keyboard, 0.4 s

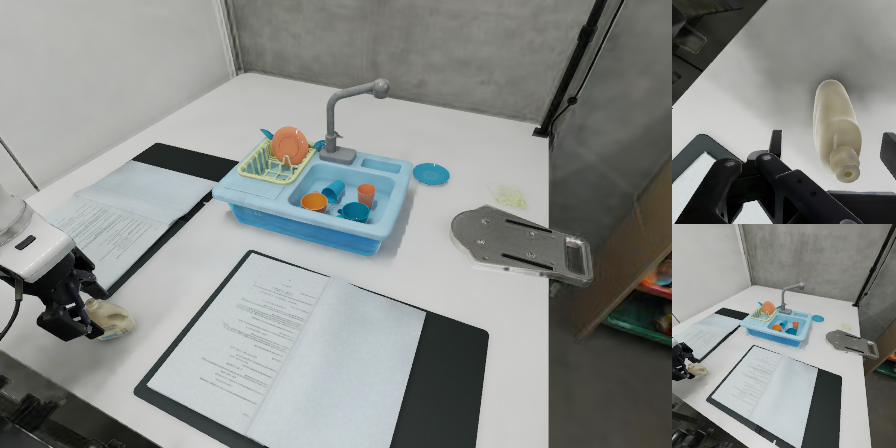R -385 494 312, 12 99 5, -37 -1 93, 74. Camera 559, 0 69 73, 100 0 0

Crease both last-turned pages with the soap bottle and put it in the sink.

> a1 r1 x54
